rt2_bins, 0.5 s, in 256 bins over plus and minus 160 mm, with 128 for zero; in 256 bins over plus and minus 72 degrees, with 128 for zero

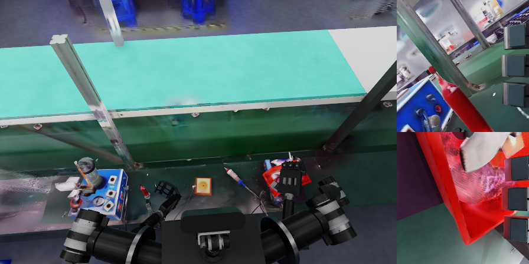R 319 -485 124, 7 -48 -88, -52 73 -44, 50, tips -108 -62 133, -115 -119 134, -90 -138 135, -66 -156 127. L 293 270 89, 63 78 -1, 78 -63 0, 56, tips -111 61 134, -117 124 136, -93 143 134, -69 162 127. Camera -154 39 1380, 55 -3 -84, -8 -100 -1

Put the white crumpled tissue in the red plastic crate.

0 126 135 138 128 128 128 144 128 128 128 128 128 128 128 128 128 128 128 128 128 128 128 128 128 128 133 128 128 128 128 128 128 128 128 128 128 128 128
